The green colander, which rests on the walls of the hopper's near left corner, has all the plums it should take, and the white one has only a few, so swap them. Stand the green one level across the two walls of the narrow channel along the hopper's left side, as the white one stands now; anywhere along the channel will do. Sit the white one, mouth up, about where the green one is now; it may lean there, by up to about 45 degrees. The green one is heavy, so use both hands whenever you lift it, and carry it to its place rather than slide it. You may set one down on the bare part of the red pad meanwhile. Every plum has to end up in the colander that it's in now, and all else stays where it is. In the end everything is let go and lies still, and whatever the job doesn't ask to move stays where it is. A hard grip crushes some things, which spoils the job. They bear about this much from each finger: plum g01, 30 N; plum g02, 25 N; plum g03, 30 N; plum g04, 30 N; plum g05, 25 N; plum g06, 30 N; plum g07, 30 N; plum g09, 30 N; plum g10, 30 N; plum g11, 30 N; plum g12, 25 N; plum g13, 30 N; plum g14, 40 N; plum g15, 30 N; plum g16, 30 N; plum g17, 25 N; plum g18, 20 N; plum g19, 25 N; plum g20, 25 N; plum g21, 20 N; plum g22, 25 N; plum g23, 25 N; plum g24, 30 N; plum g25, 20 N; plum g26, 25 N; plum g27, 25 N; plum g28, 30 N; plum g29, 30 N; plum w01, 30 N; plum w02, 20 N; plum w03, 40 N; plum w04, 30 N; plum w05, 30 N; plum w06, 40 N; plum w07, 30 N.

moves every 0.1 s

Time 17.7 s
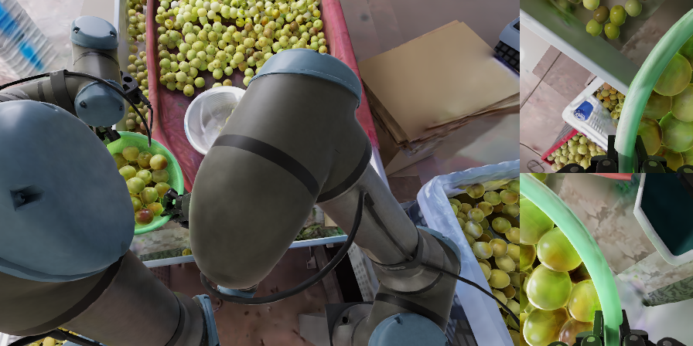C566 R440696308427569503557563447013 L399672346467592480573512433015

R503488525502495494490 L491493516502495494490
R503485531503494492490 L488492519503494492490
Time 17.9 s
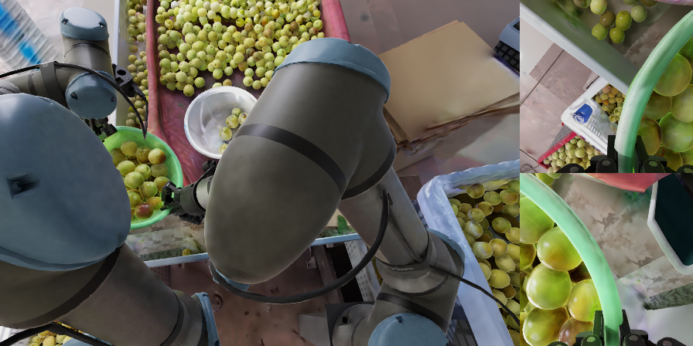C566 R440693312430571502561561449013 L397670349471594481576510436015

R504480545504492490490 L484489528504492490490
R503477552505491489490 L482489533504491489490
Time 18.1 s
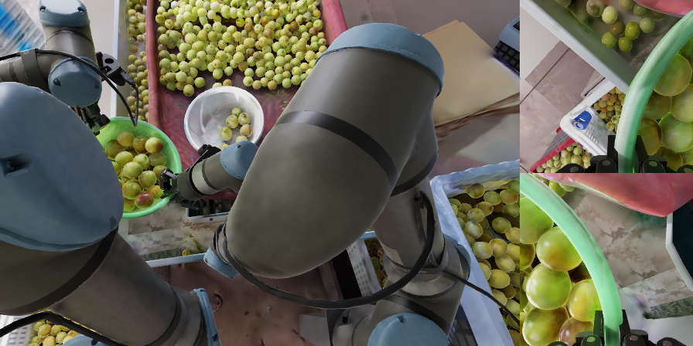C566 R440689320434575501567559455013 L394668354478596482580507440015

R501476562505491489490 L481490542504491489490
R500478565505491488490 L480492545504491489490
